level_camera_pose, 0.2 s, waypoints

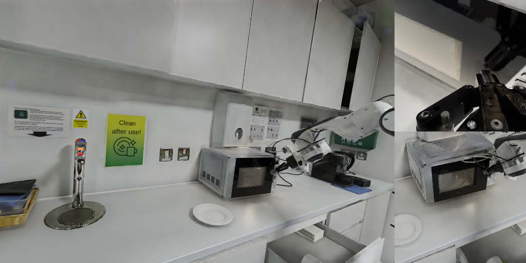R 510 314 1174, -61 66 45, 58 -2 81, 0. Camera 474, 1 9 100, 99 -11 0
R628578543439566545558498581000

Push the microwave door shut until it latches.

R625579548437564543557500582000
